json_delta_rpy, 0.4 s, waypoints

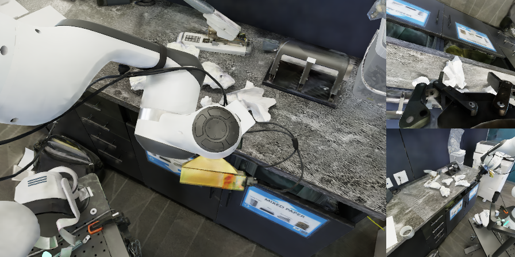R 519 117 126, 28 42 -86, -82 58 2, 87. Camera 284 -221 757, 27 51 -81, 88 -47 0

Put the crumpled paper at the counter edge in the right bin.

{"arm": {"position": {"x": 31.7, "y": 30.1, "z": -80.3}, "rotation": {"roll": 15.9, "pitch": -12.0, "yaw": -0.9}}}
